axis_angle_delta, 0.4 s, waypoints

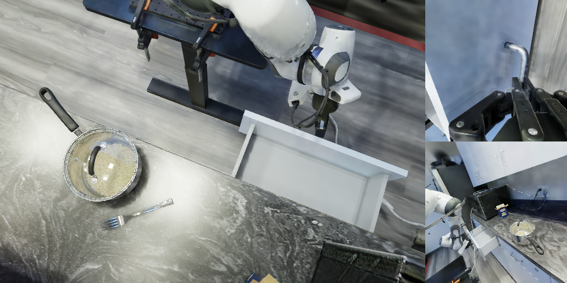R 310 523 -128, 59 24 -77, -80 4 -60, 9. Camera 653 296 823, -23 -8 -97, -34 94 0

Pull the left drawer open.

position: -7.5 0.3 0.0; rotation: 0.00 1.00 0.09 3.0; gripper: 0.0
